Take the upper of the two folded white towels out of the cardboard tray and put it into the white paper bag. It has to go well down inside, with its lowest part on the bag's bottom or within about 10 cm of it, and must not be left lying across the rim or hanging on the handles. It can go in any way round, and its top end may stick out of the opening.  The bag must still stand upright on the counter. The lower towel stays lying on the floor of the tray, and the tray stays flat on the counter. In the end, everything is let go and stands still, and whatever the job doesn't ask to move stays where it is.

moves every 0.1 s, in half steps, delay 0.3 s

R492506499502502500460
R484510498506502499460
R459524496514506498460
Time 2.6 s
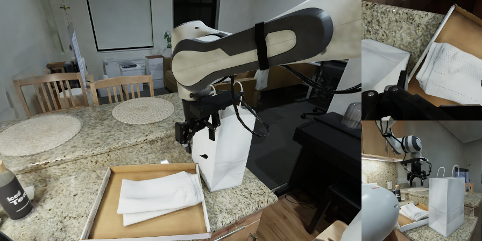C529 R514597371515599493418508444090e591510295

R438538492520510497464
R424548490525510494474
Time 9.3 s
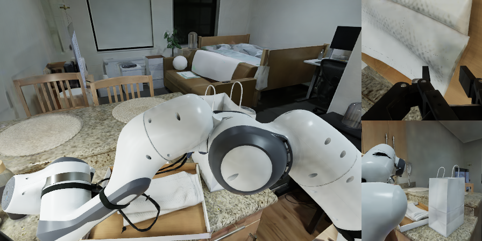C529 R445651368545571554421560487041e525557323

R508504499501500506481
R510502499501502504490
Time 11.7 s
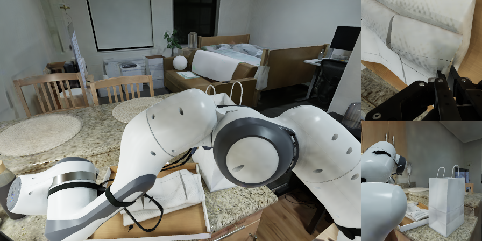C529 R446652368543572554420558487010e527554324

R533406503496500517491
R549380501495500523491
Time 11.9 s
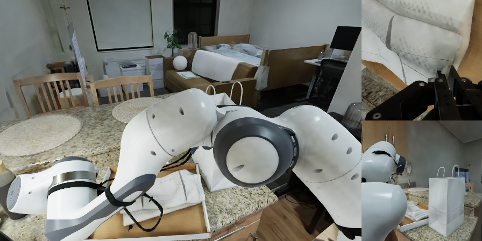C529 R446651368543572554419558487010e527554324

R564356499494500531491
R578344497493500537491
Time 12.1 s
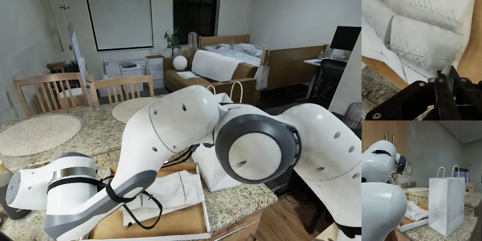C529 R445648369541574554418555487010e528552324

R590338495494500541491
R584386492496500529491
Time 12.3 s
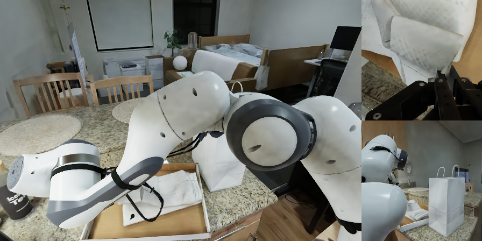C529 R445643370538576553415552486010e531547325

R588390492498500529491
R583390490496498531491
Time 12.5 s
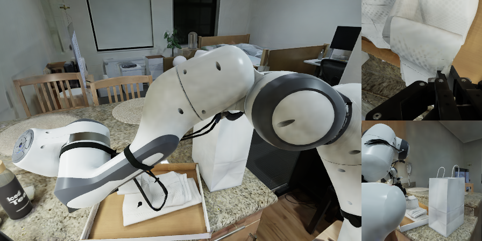C529 R447628371527582551409540485009e542535324

R582372493495498537491
R589354498497496537491
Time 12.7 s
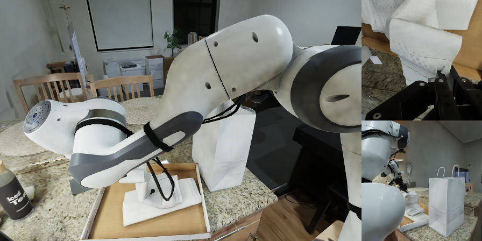C529 R450619372521584550406532485009e550527322

R592344497498496533491
R598346492502496526491
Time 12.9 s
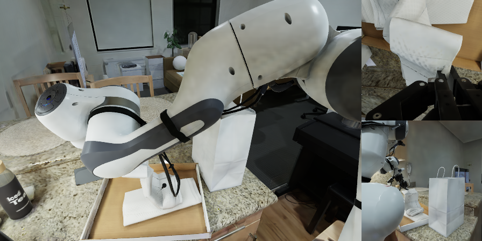C529 R454610372512586549403522485009e560520317

R600350490503494520491
R599356486502494512491
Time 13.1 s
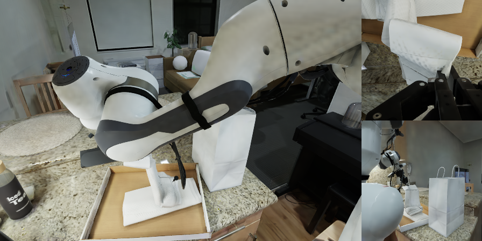C529 R457598372503588548402511485009e569515311

R599360486501492508491
R601362484502492502491
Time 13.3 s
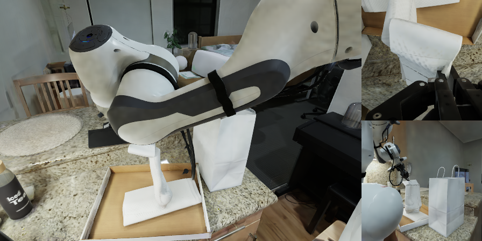C529 R461589372498588548401506485009e576512305

R602364482502492500491
R600364478500492498491
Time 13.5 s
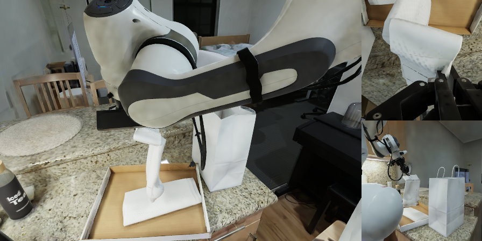C529 R468574372492586550401501484009e586511296

R598362476500490498491
R592360477498490498491
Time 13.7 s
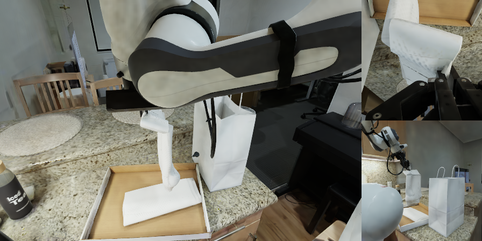C529 R472566371491586550402499483009e590511292

R590358477498490498491
R585360476498488498491
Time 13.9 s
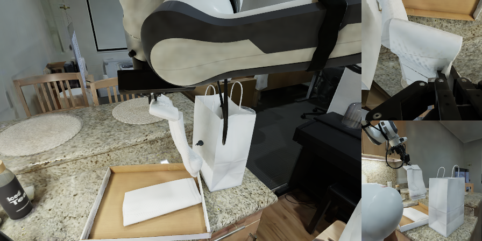C529 R481553370490585552402500481009e597511287

R584360476498488498491
R576370477496488501491
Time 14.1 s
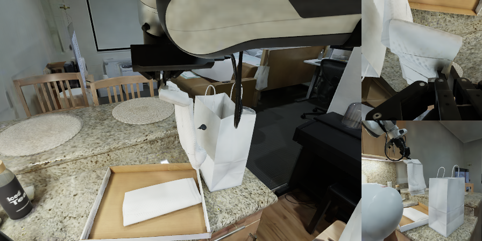C529 R487542369489584553402500480009e601512283

R570378478496488501491
R556400482494490499491
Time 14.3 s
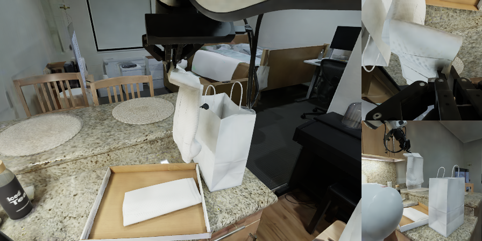C529 R493531368488583554402500478009e604513281

R546418485494490499491
R531446490494492499491
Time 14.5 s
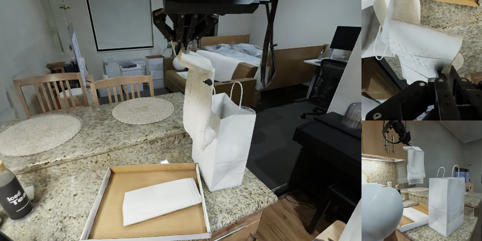C529 R499521367487582555403500477009e606513279

R521466493494492499491
R511484494494492497491
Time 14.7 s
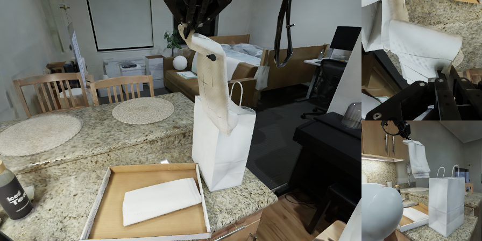C529 R503514366486582556403500476009e607514279

R507494495492494497491
R503498495492494497491
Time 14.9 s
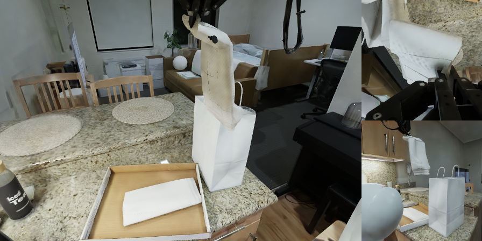C529 R506509365486582556403500475009e607514279

R502498498492494499491
R502500498494494499491
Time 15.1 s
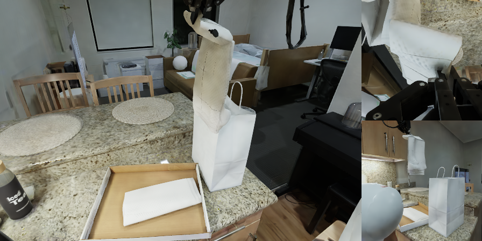C529 R507507365486582556403500475009e607514279

R502500500494494499491
R502500500494496499491
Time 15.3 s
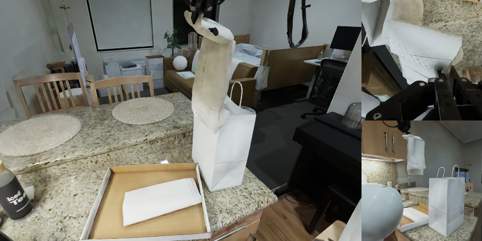C529 R507507365486582556403500475009e607514279

hold
hold
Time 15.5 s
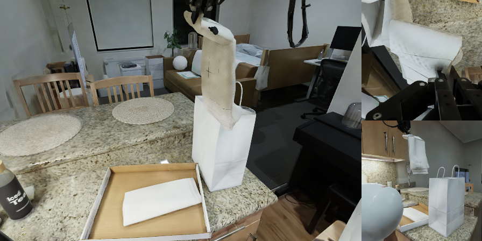C529 R507507365485582555403500474009e607514279

hold
hold
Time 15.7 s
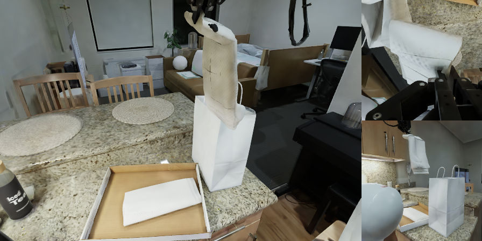C529 R507507365485583554404500473009e607514280

hold
hold
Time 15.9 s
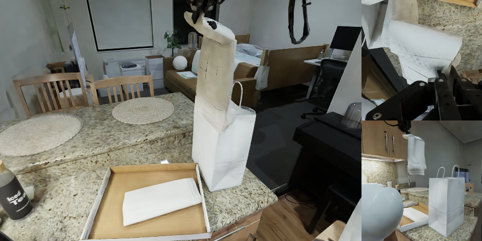C529 R507507365485584553404500473009e607513280

hold
hold
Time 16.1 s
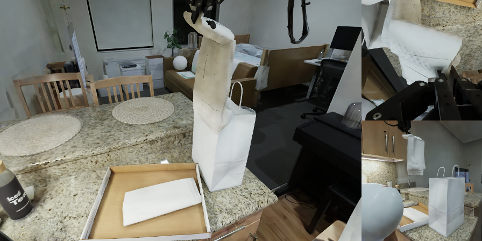C529 R507507365485584552404500472009e607513281

hold
hold
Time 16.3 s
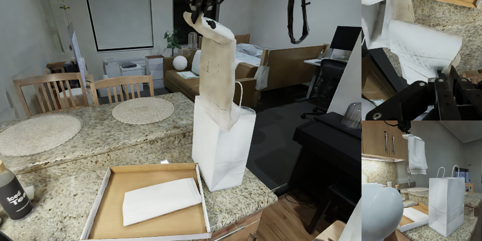C529 R507507365485584552404500472009e607513281

hold
hold
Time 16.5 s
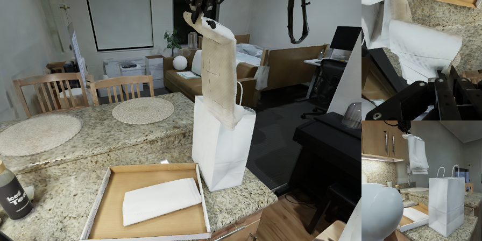C529 R507507365485584552404500472009e607513281

hold
hold
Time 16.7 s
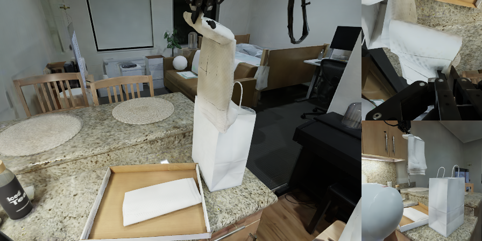C529 R507507365485584552404500472009e607513281

hold
hold
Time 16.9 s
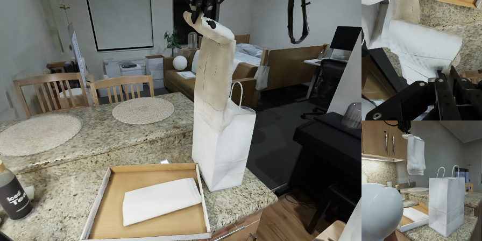C529 R507507365485584552404500472009e607513281

hold
hold
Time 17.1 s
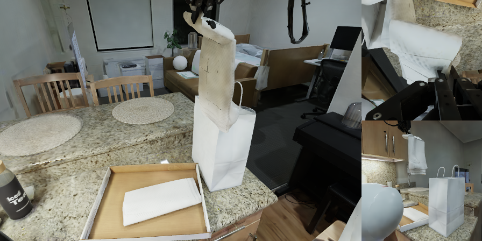C529 R507507365485584552404500472009e607513281

hold
hold
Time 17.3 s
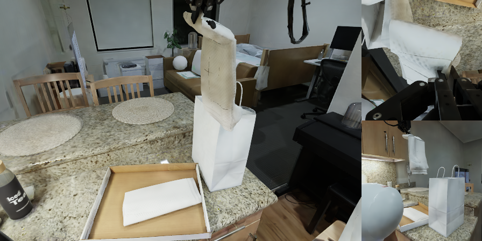C529 R507507365485584552404500472009e607513281

hold
hold
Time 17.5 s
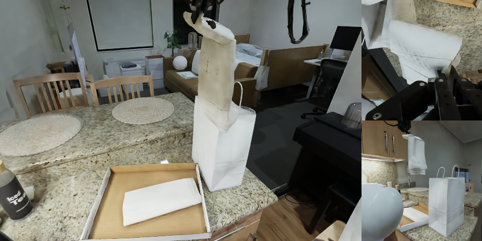C529 R507507365485584552404500472009e607513281

hold
hold
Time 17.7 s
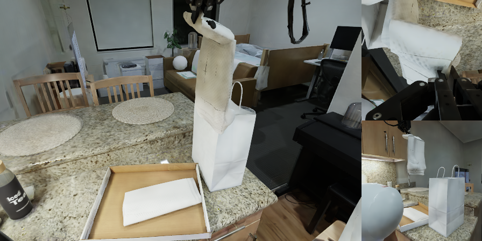C529 R507507365485584552404500472009e607513281

hold
hold
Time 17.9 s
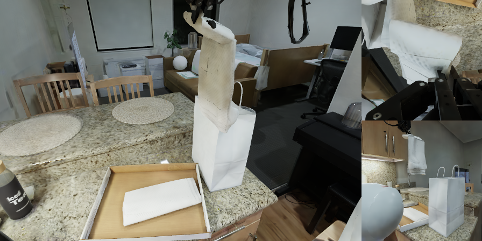C529 R507507365485584552404500472009e607513280

hold
hold
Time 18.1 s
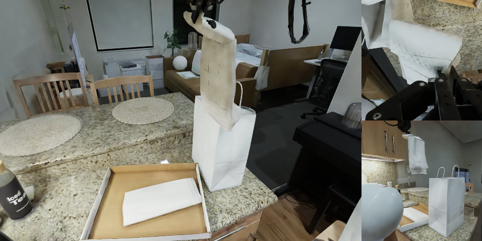C529 R507507365485584552404500472009e607513280

hold
hold
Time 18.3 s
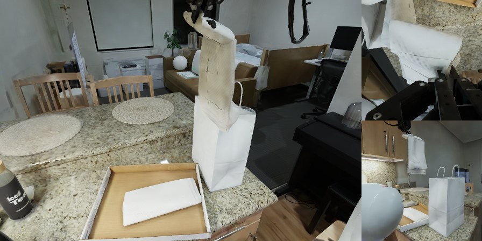C529 R507507365485584552404500472009e607513280

hold
hold
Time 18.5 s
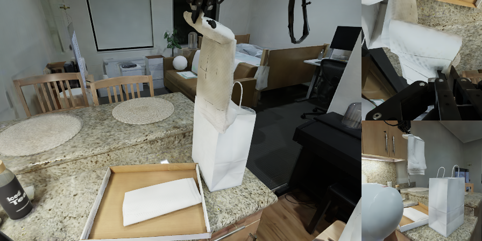C529 R507507365485584552404500472009e607513280

hold
hold
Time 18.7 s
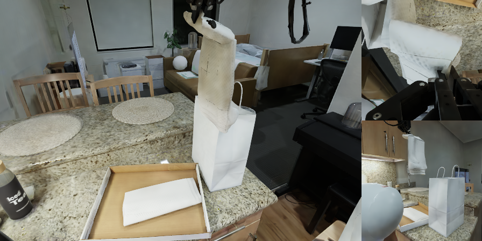C529 R507507365485584552404500472009e607513280

hold
hold
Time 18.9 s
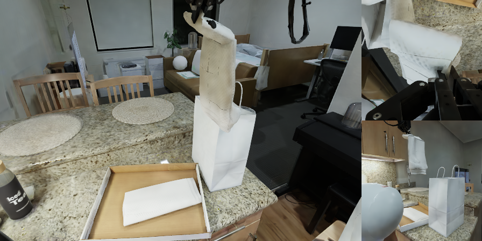C529 R507507365485584552404500472009e607513280

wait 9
R506498503
R513496504
R534494509
R553492515
R572490526
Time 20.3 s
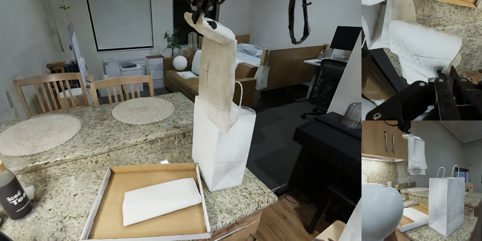C529 R507507365485584552404500473009e607513280

R584490535
R575492532500494498491
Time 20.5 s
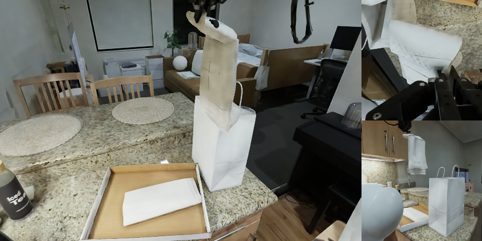C529 R509506366485584553403499474009e608514280

R567494545500494498491
R556494557499494496491
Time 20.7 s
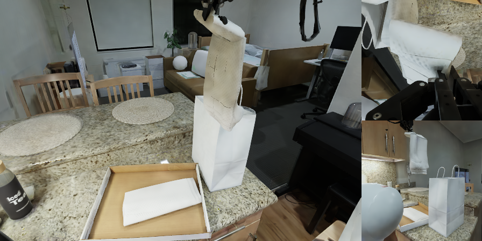C529 R514505368485584553403499475009e610514279

R545496558499494496491
R527496575502494498491
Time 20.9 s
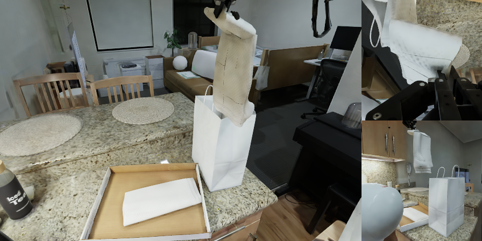C529 R521504371485584553403499475009e612515278

R510494587502492498491
R501494593502492498491
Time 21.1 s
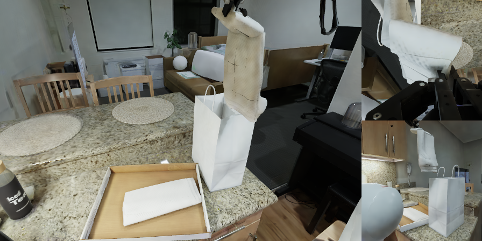C529 R526504374486584552403499475009e613515278

R486496601502494498491
R472492605502494498491
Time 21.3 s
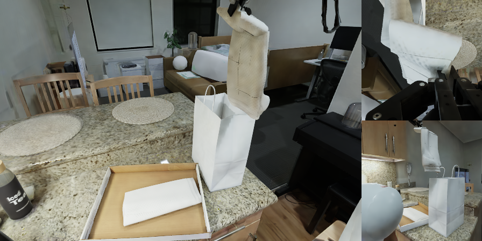C529 R529504379486584552403499475009e613515278

R463488608502494498491
R467486581501494496491
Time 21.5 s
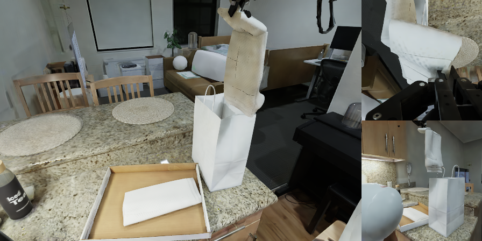C529 R530504385485584553403499475009e612514280

R463488584500494498491
R462492588
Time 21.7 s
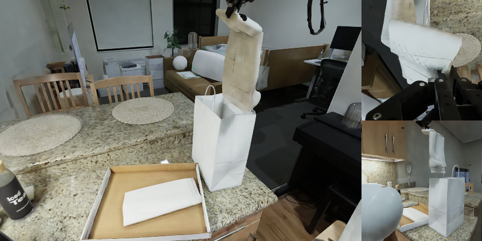C529 R530505390485584553403499475009e611514282

R465492582500494502491
R467512581499494506491
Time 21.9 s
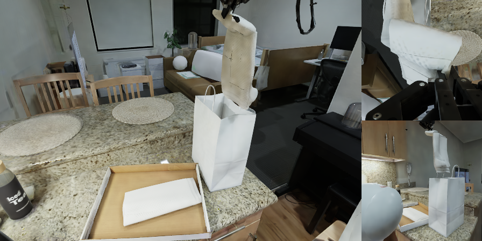C529 R528505398486584553403499475009e607512287

R468532577496494513491
R480554559494492517491
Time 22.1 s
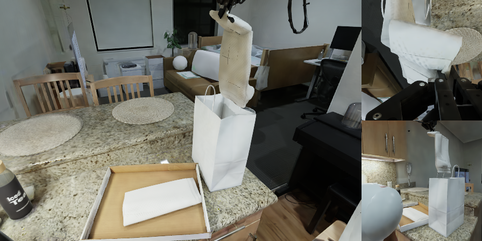C529 R527505403486584553403499475009e605511290

R490574544493492521491
R497574525495492521491
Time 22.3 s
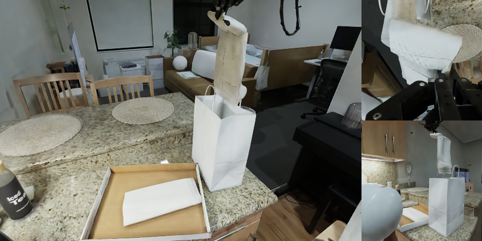C529 R526507408485584553403498475009e603511292

R505580509495494521491
R512584496495494523491
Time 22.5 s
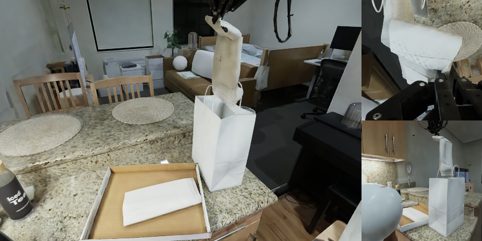C529 R525511413481584551403493475009e602511294

R517592490495492525491
R514576486497492521491
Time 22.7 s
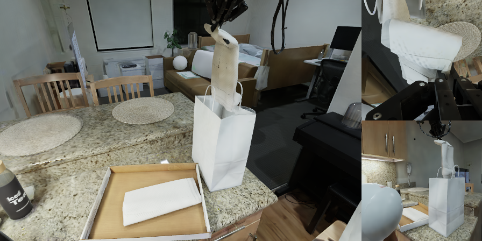C529 R525517417477584550404488476009e604511293

R516578484499492518491
R512580484498492516491
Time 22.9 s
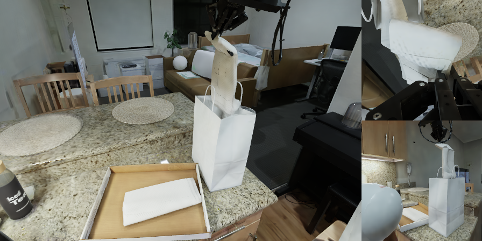C529 R526523418472583549405482476009e606511291

R512588484498492516491
R510574486498494514491
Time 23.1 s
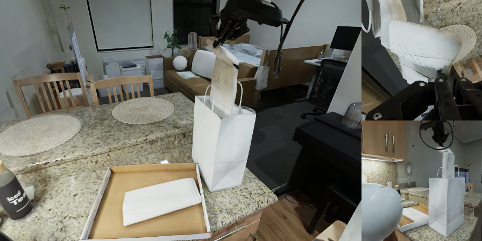C529 R528529418468582548406477476009e609512289

R508576487500494512491
R506578485499494510491
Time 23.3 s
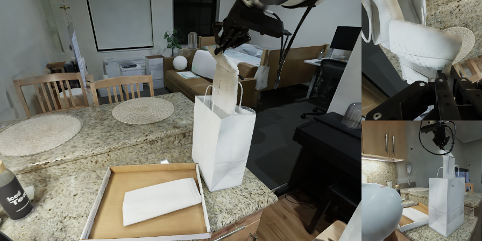C529 R529535417465581547406474476009e612513287

R506586485499492510491
R504568487501492508491
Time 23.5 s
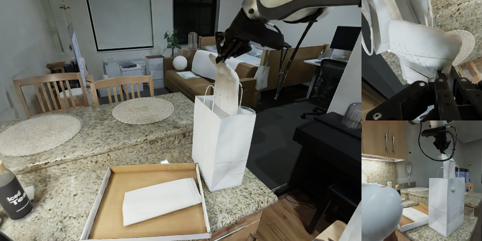C529 R531541417463581546407471477009e614514285

R502570488501492508491
R498574488503494506491
